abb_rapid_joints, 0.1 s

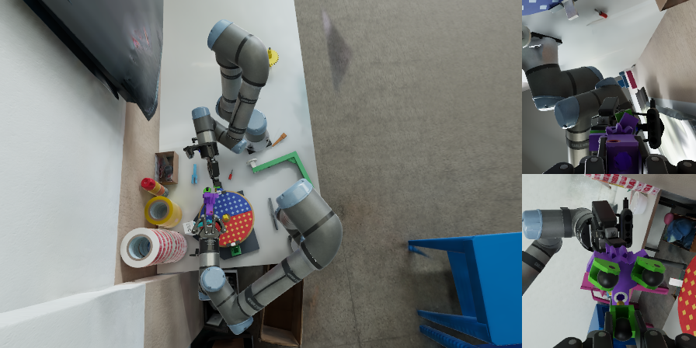R joints -60 -82 -155 41 138 62, 275 -71 312, 19 97 -18, 23 -22 -95, 22. L joints -77 -93 -109 -140 34 3, 345 20 308, -33 -93 -18, 87 -37 31, 27. Camera 219 244 1429, -11 -24 -96, -91 42 0
T_ROB_R: MoveAbsJ [-60.0,-82.0,-154.9,41.4,138.0,62.5], vmax, fine, tool0;
T_ROB_R: g_MoveTo 21.7;
T_ROB_L: MoveAbsJ [-77.4,-92.9,-109.2,-139.7,34.0,2.8], vmax, fine, tool0;
T_ROB_L: g_MoveTo 27.2;

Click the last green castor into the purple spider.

T_ROB_R: MoveAbsJ [-59.7,-84.0,-154.7,44.6,137.8,63.5], vmax, fine, tool0;
T_ROB_R: g_MoveTo 0.4;
T_ROB_L: g_MoveTo 0.1;
